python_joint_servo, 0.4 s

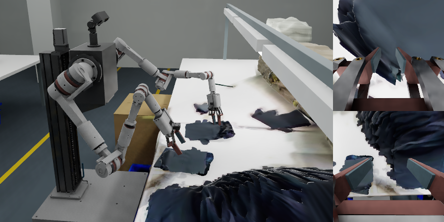R joints 130 -76 -75 -116 20 129 6, 492 -399 219, 51 9 -85, -11 -98 -17, 77. L joints -136 -70 138 -76 -45 85 96, 676 315 57, 17 -15 -97, -71 66 -23, 34. Camera 563 -1713 872, -10 93 -34, 99 11 0
right.servo_j([2.272, -1.326, -1.301, -2.029, 0.354, 2.248, 0.099])
right.gripper.move(0.077)
left.servo_j([-2.367, -1.216, 2.407, -1.330, -0.789, 1.479, 1.677])
left.gripper.move(0.034)

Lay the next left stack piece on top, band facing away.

right.gripper.move(0.078)
left.servo_j([-2.361, -1.217, 2.410, -1.327, -0.781, 1.470, 1.677])
left.gripper.move(0.036)
